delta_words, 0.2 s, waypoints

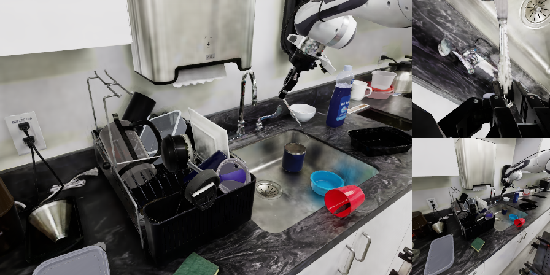R 286 350 992, -37 92 10, -25 1 -97, 20. Camera 690, 0 48 88, 100 1 0

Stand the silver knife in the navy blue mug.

R left 16 down 29 away 26 tipaway 1 cw 3 tipleft 7 close 20
